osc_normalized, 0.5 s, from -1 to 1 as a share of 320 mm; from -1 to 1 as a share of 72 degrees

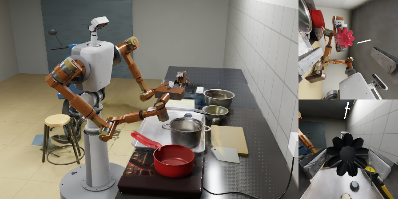R 490 32 291, 3 100 9, 100 -3 2, 64. L 480 121 279, 0 -96 27, 0 27 96, 84. Camera 940 -1679 848, -32 88 -34, 94 34 0

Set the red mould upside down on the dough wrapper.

[-0.025, -0.006, 0.030, 0.060, 0.008, 0.016, -0.45, 0.000, 0.000, 0.000, 0.000, 0.000, 0.000, -1.00]
